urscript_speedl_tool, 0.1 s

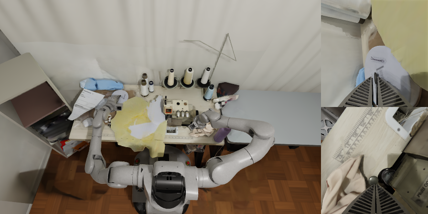R 295 1297 620, -6 97 25, -55 -24 80, 0. L -330 1260 871, 14 54 83, -10 84 -53, 8. Camera 1324, 2 85 52, 100 -2 0

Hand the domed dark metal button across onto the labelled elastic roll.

speedl(in_tool([0.006, -0.007, 0.017, 0.00, 0.00, 0.00]), a=5) # right
rq_move(255) # right
speedl(in_tool([-0.002, -0.003, -0.093, 0.00, 0.00, 0.00]), a=5) # left
rq_move(238) # left
